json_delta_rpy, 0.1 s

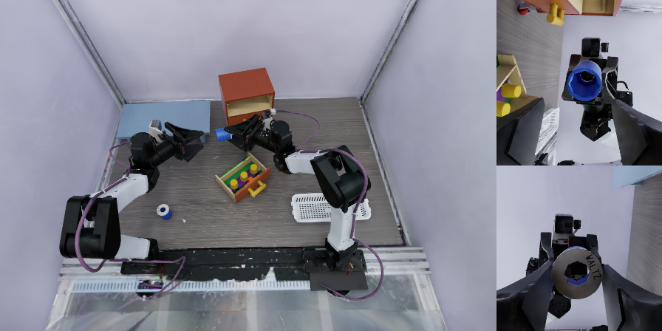R 393 43 206, 52 85 -2, -1 -2 -100, 43. L 363 148 211, 73 -66 -16, 9 -14 99, 67. Camera -164 -24 929, 51 0 -86, -1 -100 -1

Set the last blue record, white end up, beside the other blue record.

{"right": {"position": {"x": 0.2, "y": -4.0, "z": -2.6}, "rotation": {"roll": -1.1, "pitch": -0.2, "yaw": 0.0}, "grip": 0.00}, "left": {"position": {"x": -6.0, "y": 4.7, "z": -2.0}, "rotation": {"roll": 1.8, "pitch": 1.1, "yaw": 0.2}}}
